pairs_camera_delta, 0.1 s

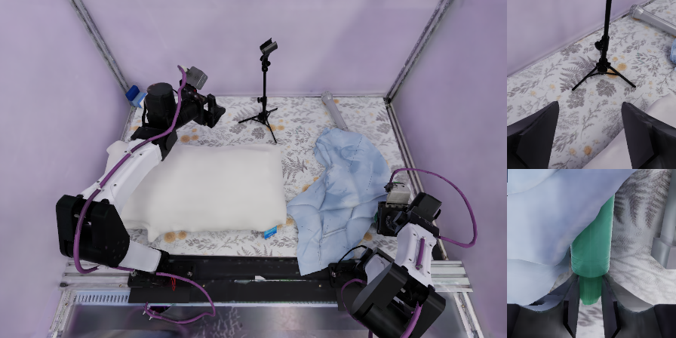R 418 184 854, 6 -2 100, 100 6 -6, 20. L -121 -196 784, 60 -57 56, 79 52 -32, 61. Camera 855, -2 -51 -86

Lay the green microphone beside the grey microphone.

R: position x=+3 y=-8 z=-3 rotation rx=+0.5 ry=+0.7 rz=-0.1 grip=-20 | L: grip=+1
